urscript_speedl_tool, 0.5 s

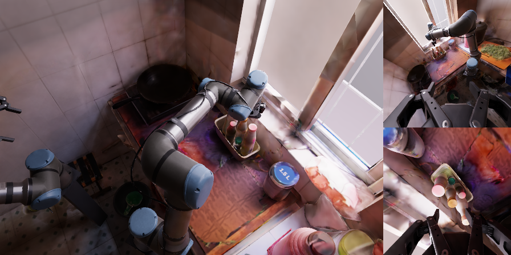R 260 1003 775, 4 97 22, -99 1 16, 70. L -528 657 458, 71 68 17, -1 25 -97, 88. Camera 1291, 0 82 57, 100 0 0

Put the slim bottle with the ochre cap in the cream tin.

speedl(in_tool([0.058, 0.121, -0.197, 0.02, 0.00, 0.00]), a=5) # right
rq_move(0) # right
speedl(in_tool([0.000, 0.000, 0.000, 0.00, 0.00, 0.00]), a=5) # left
rq_move(0) # left
